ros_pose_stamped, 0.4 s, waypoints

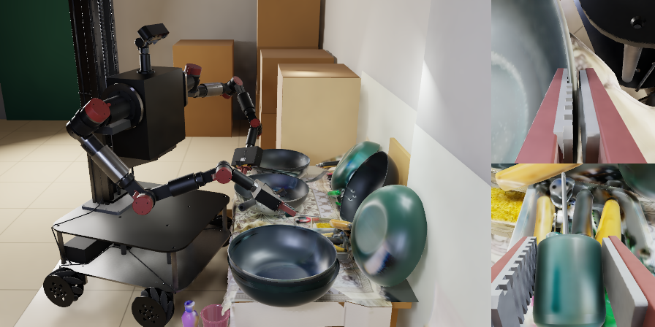R 597 -68 146, 77 29 -57, 43 -89 13, 31. L 271 300 80, 1 -68 -73, -91 29 -28, 3. Camera 978 -1620 909, -32 88 -34, 94 34 0
right_pose: {position: {x: 0.5966, y: -0.0684, z: 0.1461}, orientation: {x: -0.857, y: -0.225, z: -0.462, w: 0.047}}
right_gripper: {position: 0.0310}
left_pose: {position: {x: 0.2711, y: 0.3000, z: 0.0801}, orientation: {x: 0.508, y: -0.780, z: 0.309, w: 0.195}}
left_gripper: {position: 0.0031}

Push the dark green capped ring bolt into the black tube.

right_pose: {position: {x: 0.5135, y: -0.1211, z: 0.1599}, orientation: {x: -0.805, y: -0.385, z: -0.422, w: 0.159}}
right_gripper: {position: 0.0000}
left_pose: {position: {x: 0.2726, y: 0.3019, z: 0.0819}, orientation: {x: 0.510, y: -0.778, z: 0.310, w: 0.197}}
left_gripper: {position: 0.0000}
